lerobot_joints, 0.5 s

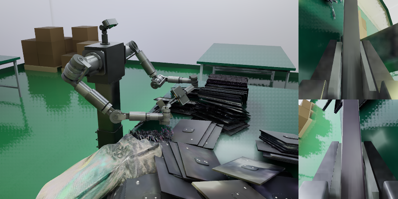R joints 141 -96 -121 -39 91 85 -35, 414 100 157, -32 89 -33, 61 -7 -79, 9. L joints -124 -84 101 -60 -83 114 39, 432 219 161, -49 -81 -31, -61 7 79, 9. Camera 944 -1677 905, -32 88 -34, 94 34 0
{"right_j1.pos": 141.1, "right_j2.pos": -95.7, "right_j3.pos": -121.2, "right_j4.pos": -39.0, "right_j5.pos": 91.0, "right_j6.pos": 85.5, "right_j7.pos": -34.9, "right_grip.pos": 11, "left_j1.pos": -124.1, "left_j2.pos": -83.6, "left_j3.pos": 101.4, "left_j4.pos": -60.4, "left_j5.pos": -83.4, "left_j6.pos": 114.0, "left_j7.pos": 38.8, "left_grip.pos": 11}

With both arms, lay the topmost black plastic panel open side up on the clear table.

{"right_j1.pos": 141.5, "right_j2.pos": -96.9, "right_j3.pos": -121.0, "right_j4.pos": -31.7, "right_j5.pos": 92.0, "right_j6.pos": 85.5, "right_j7.pos": -36.0, "right_grip.pos": 6, "left_j1.pos": -126.7, "left_j2.pos": -84.6, "left_j3.pos": 103.1, "left_j4.pos": -50.0, "left_j5.pos": -81.4, "left_j6.pos": 112.7, "left_j7.pos": 41.6, "left_grip.pos": 7}
